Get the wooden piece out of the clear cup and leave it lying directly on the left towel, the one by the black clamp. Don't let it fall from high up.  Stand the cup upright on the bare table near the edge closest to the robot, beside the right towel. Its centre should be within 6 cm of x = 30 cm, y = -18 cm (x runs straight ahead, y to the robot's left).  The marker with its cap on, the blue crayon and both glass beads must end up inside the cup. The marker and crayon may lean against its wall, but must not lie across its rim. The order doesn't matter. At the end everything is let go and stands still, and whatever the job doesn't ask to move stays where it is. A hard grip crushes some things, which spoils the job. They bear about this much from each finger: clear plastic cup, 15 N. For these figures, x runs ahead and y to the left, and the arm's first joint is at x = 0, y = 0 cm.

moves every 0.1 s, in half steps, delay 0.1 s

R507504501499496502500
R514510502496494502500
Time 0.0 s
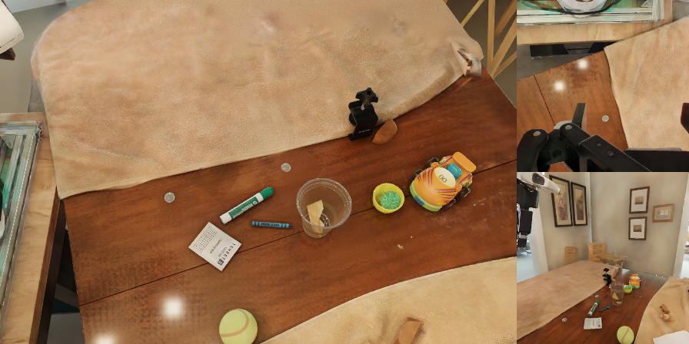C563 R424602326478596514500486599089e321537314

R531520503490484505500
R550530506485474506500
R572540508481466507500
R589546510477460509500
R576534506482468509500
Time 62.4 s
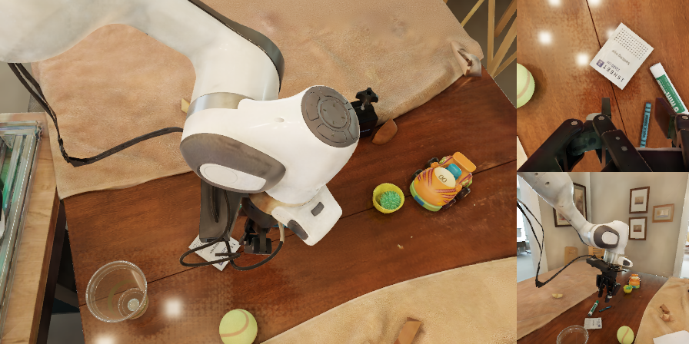C563 R496671311472596502496497600047e413544320

R569542530494512519500
R566546527494512519500
R566548527494512519500
R553542521496512517500
R545544518496510515500
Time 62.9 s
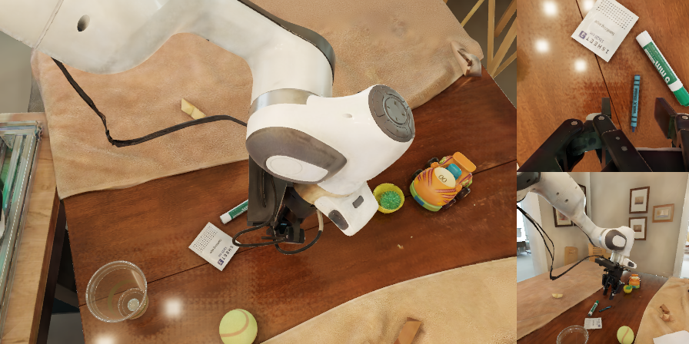C563 R508676316465594502500498600047e425555322

R537540513497510513500
R529536512497510513500
R525532511498510512500
R522530508497508510500
R516526506497508510500
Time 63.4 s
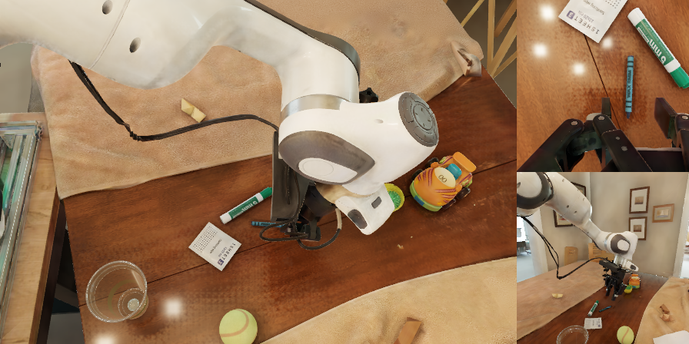C563 R513681319462593502502499600047e431565323

R513526506497508510500
R512526505497508510500
R512526505498508509500
R507522504498508509500
R504518501498508509500
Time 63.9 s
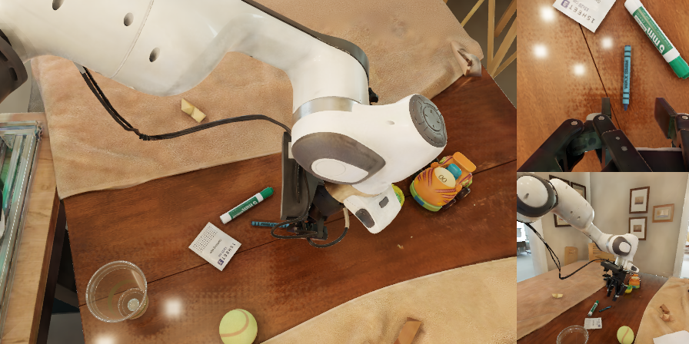C563 R516684320461592502503499600047e434569324

R500514500498508509500
R498512499499508507500
R497510497499508507500
R496510499499508507500
R497510497499506507500
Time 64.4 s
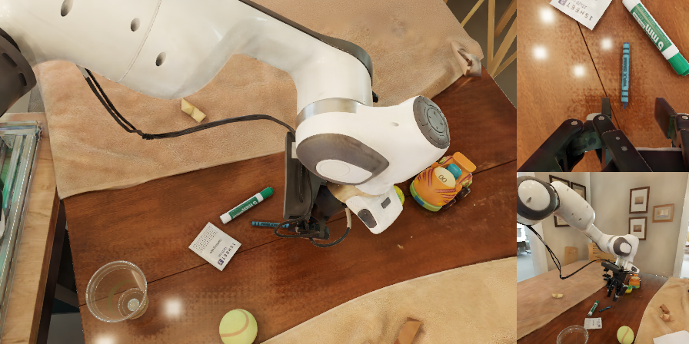C563 R517685321460591502504499600047e435571324

R500508497
R501506498
hold
hold
R498496499
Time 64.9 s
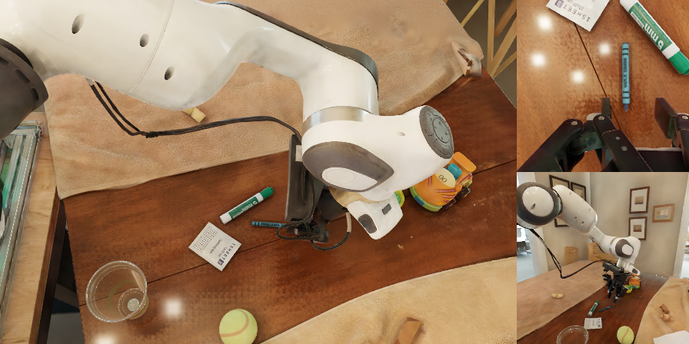C563 R517686321457590503507499600047e437574323

R497496497
R495498496
R495498496
R497498497
R496498499
R496498499
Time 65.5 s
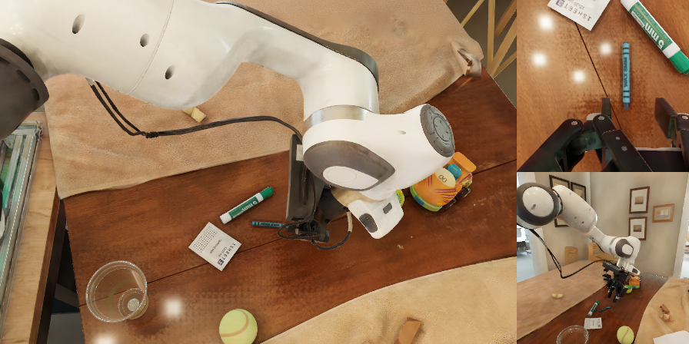C563 R517686320457590503506500600047e437574323

R497498500
R497498500
R497498500
R497498500
R497498500
R497498500
R497498500
R494502500500500500483
R490506502500500500483
R489512501500500500487
R489516501
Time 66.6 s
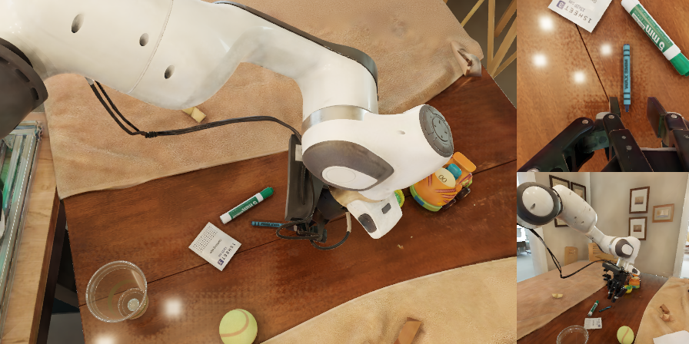C563 R516686320457590503506500600031e437574323

R492516501
R493518502500502497500
R496518502500502494500
R499518502500502494500
R499520502500502494500
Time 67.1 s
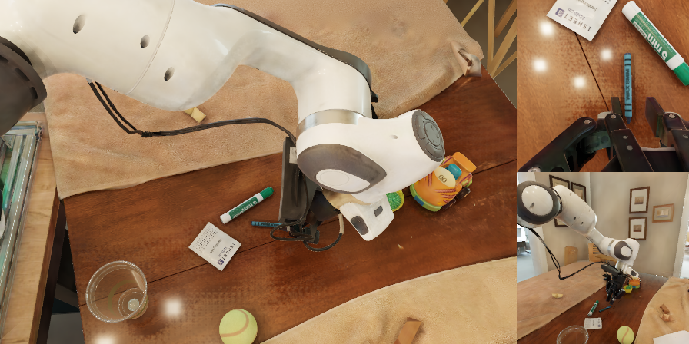C563 R513688320455589503506500600030e436574323

R499520502501504493500
R499520502501504493500
R500522503501504493500
R502522504500502494500
R503522505501502493500
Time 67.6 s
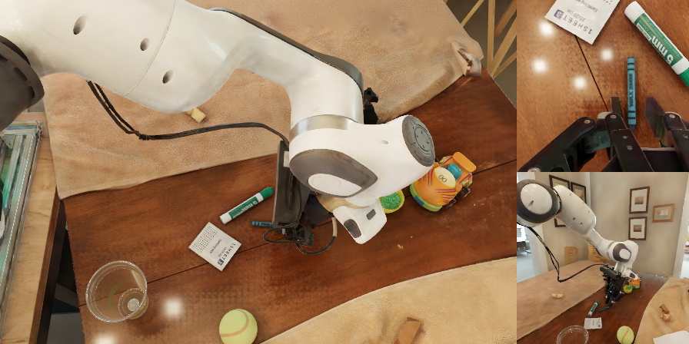C563 R511691320455589503507500600030e436573323

R506522505501502493500
R506524505501502493500
R507522504500502494500
R510520503500502494500
R510520503501502493500
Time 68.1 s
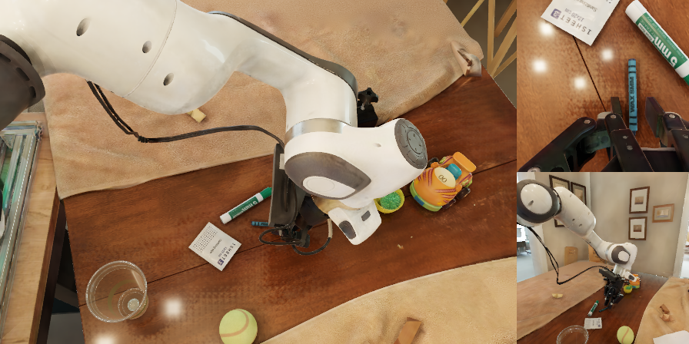C563 R510693320455589502507501600030e436573323

R513522503501502493500
R513522503502504494500
R513522503501502496500
R516520503502502494500
R516520503502502494500
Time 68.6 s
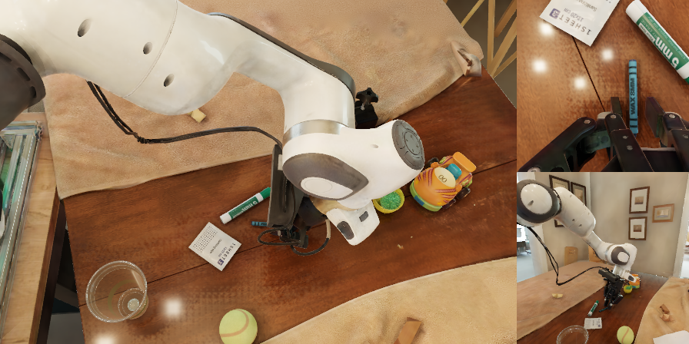C563 R509694320455589502507501600030e436573323

R516520503502502494471
R516522503502502494471
R516522503502502494475
R513520503501502496485
R510516503501502496494
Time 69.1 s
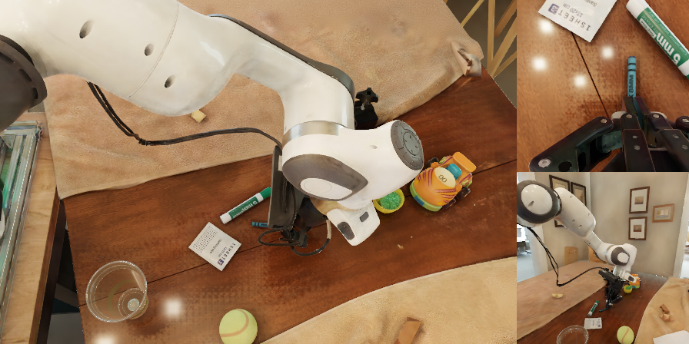C563 R510695320456590502506501600007e436573323

R510516503501502496494
R500500500500500500494
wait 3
R500492500
R500484500
R496460499501498496494
R491436495502496494494
R476408488506490484494
R461388480509482477494
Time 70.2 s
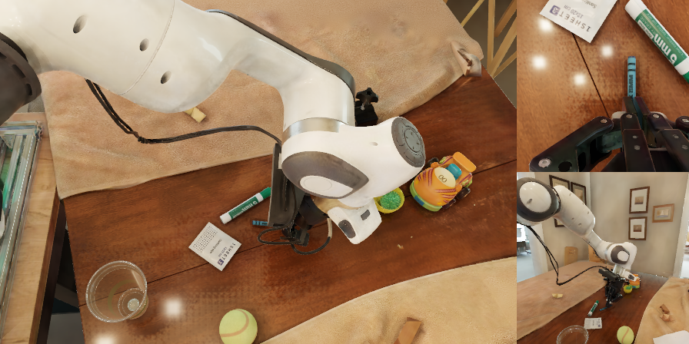C563 R511692320458591503506500600007e434570323

R440388472513476466494
R421392467515472463494
R405406464516468459494
R396418462518468457494
R393428465518468457494
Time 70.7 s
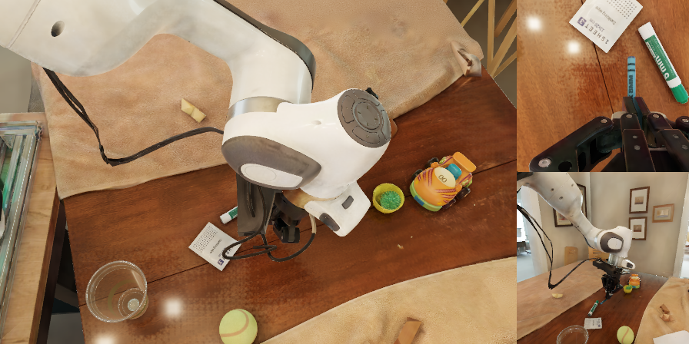C563 R506676316478597505491493599007e418549320

R395430472519468456494
R400430476519468456494
R404430477519468453494
R409428475519468453494
R413428473517468452494
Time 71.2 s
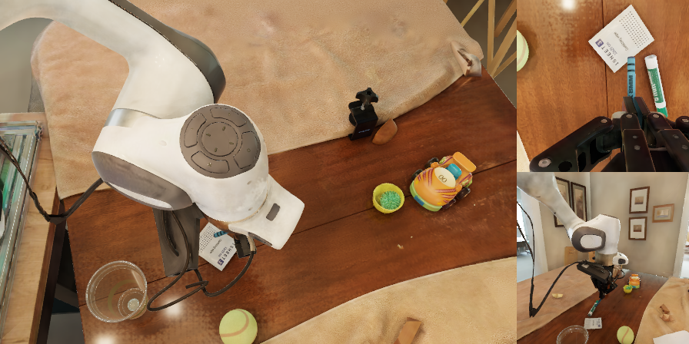C563 R491666309503599515470486595007e394533316

R415428473516466453494
R417428471514466452494
R420430471514468452494
R421430472516468450494
R418440470514468452494
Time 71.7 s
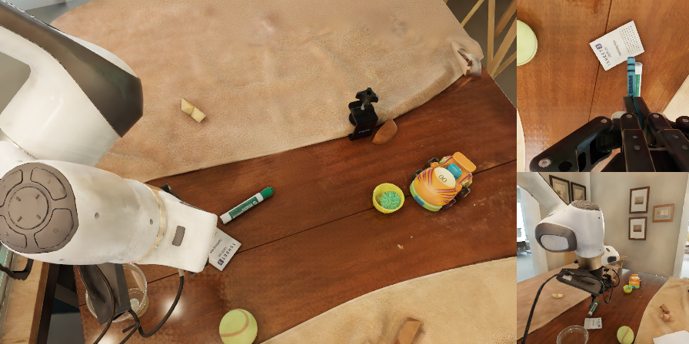C563 R478655303525592529450487585007e371527313

R415448470516468453494
R411466475516470456494
R412476478518472460494
R434482488514478468494
R442494488512482473494
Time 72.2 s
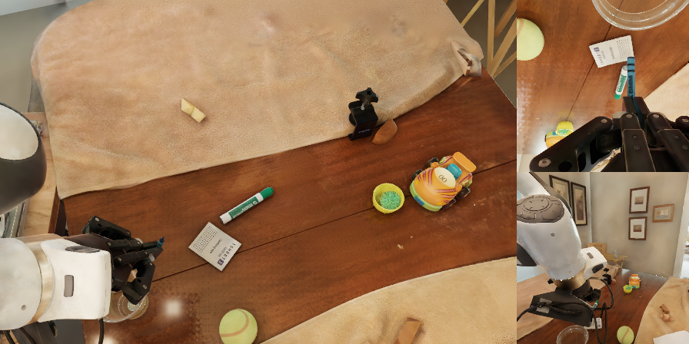C563 R462652294541582541435495576007e353527309

R448508487511482475494
R455530482508486478494
R463546479507490482494
R473558480505492488494e568494484
R484560481502492494494e591492485
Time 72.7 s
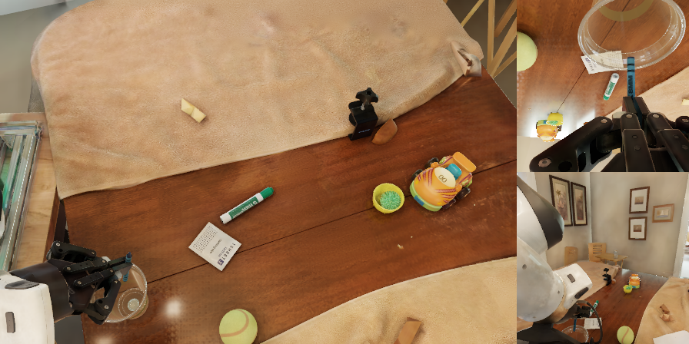C563 R451658290548575547431499572007e349528306

R494552485501492496494
R499544483501492498494
R507534480501494496494
R512526479501494496494
R514520480502494494494
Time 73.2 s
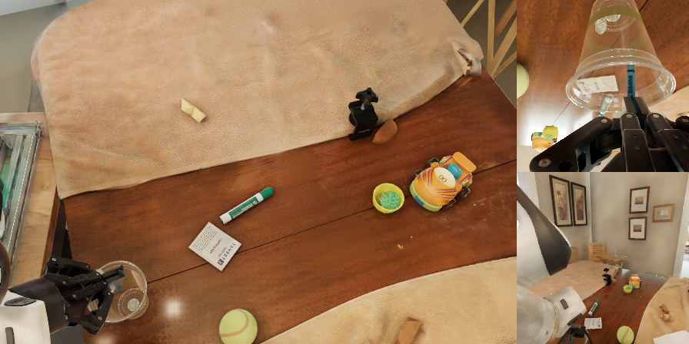C563 R446669289547575547430499571007e360527305

R517510483502494494494
R519508484501494493494
R519506484501496493494
R517506486501496493494
R516506487501496493494
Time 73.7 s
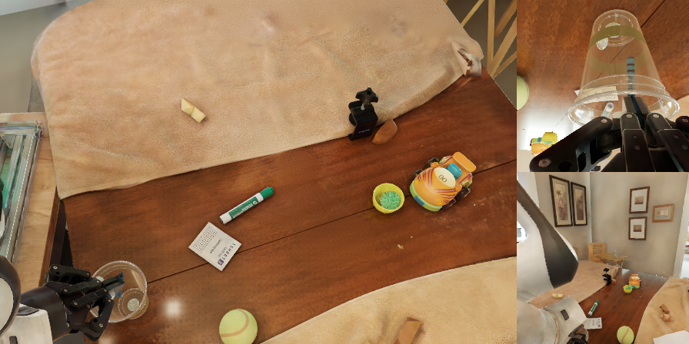C563 R445673287546575548429498571007e367527304

R519504487501496493494
R520502488501496493494
R520496488501496493514
R522494490501496493510
R523490491501496493509
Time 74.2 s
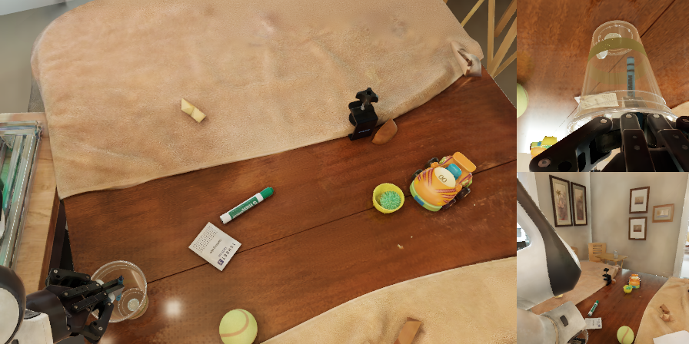C563 R444675287546575548429498571012e371528304

R522488492501496493500
R522488492502496491500
R522488492502496491500
R518490491502496494500
R511496493
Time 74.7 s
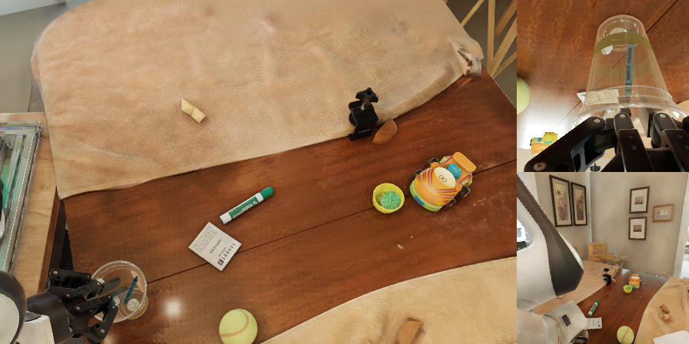C563 R446674286547574549429499570016e372528304

R505500497
hold
hold
hold
hold
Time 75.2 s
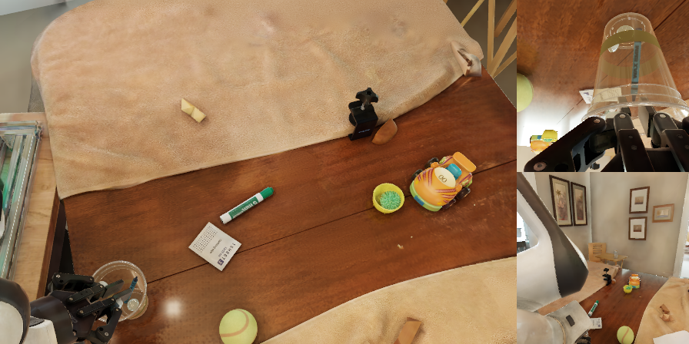C563 R447674285547573549428500569016e374528303

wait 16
R496494499
R493490496
R485474487
R473458480
R476442479499502502500
R485428484
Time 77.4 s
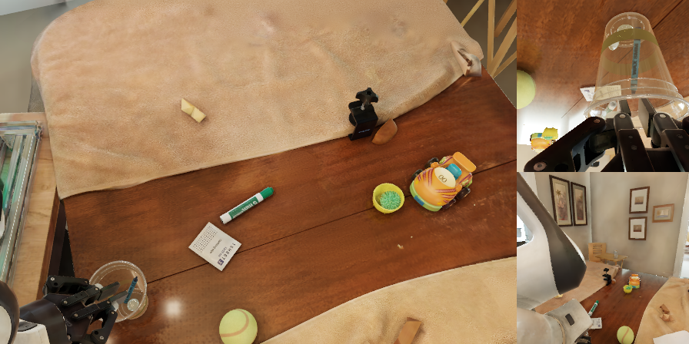C563 R446671283546573550427499569016e369528303

R515432504495506503500
R540442524492508506500
R559468545488510511500
R566494556486508514500
R567512557486510514500
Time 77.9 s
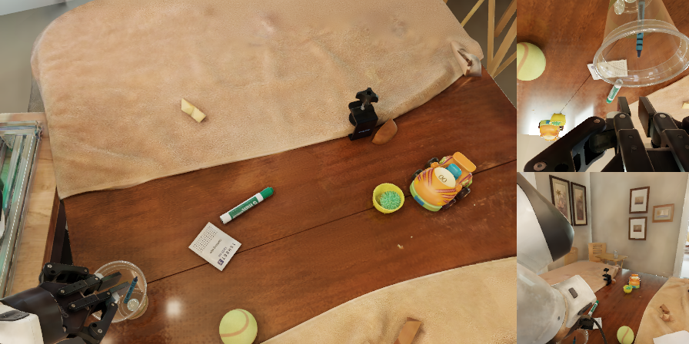C563 R451660286548574548430499571016e355527305

R566526558487510515500
R562536557486510517500
R560542556484510518500
R563548556484512518530
R566550556483512517530
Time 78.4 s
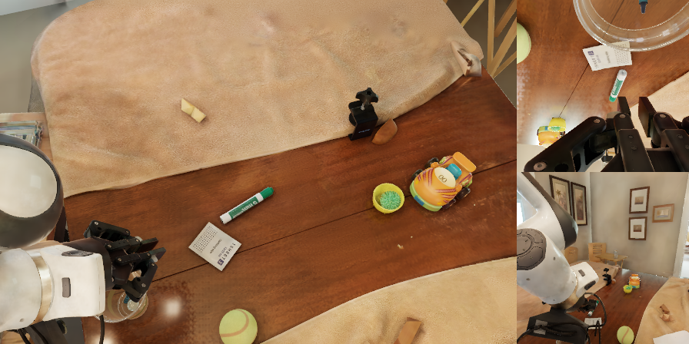C563 R463661300546578542434499575018e361527307

R568552555483512517526
R568554555482512519516
R570556554482512519506
R571556552482512519500
R571562549483510517500
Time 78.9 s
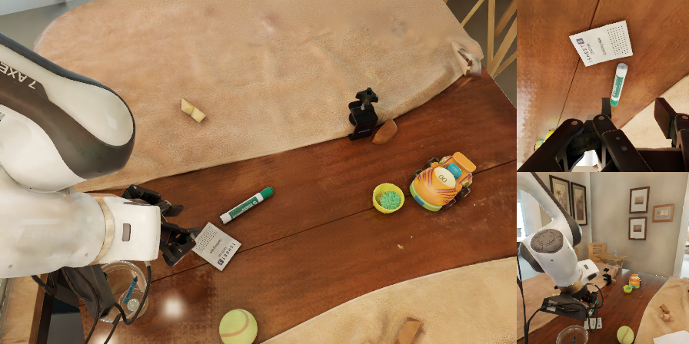C563 R473667313542584535439498579046e375527313

R568564544483510514500
R562562535485510511500
R550554524487508510500
R542550515488506508500
R535546511489506507500
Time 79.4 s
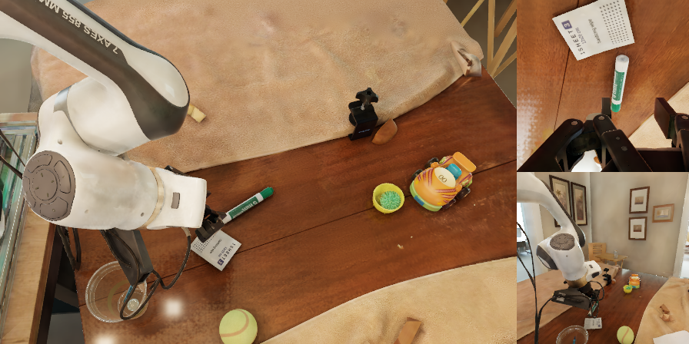C563 R482674322538588529442498581046e389531321

R531542510489506507500
R528538510490506505500
R525536511490504505500
R522532508489504504500
R520532507490504502500
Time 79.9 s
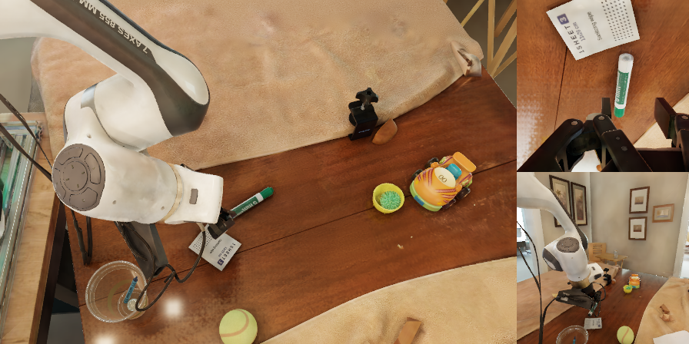C563 R486678324536589528443497582046e396533324

R519530508492504504500
R518530507492504504500
R515528504490502502500
R512524502490502502500
R509520502490502502500
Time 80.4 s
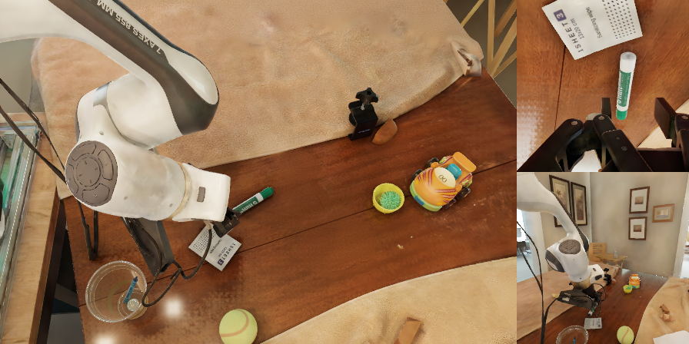C563 R488681325536589527445498583046e399535326

R507518501492500504500
R507516501493502502500
R507516501493502502500
R504514501493502502500
R504512501
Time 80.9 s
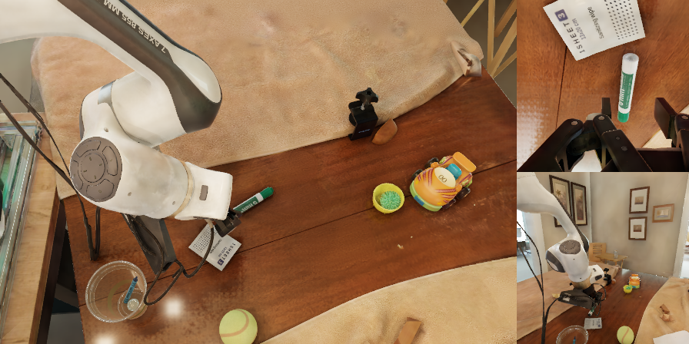C563 R488682325536590525445499583046e400536326

R503508500
hold
hold
R498496499
R498494499
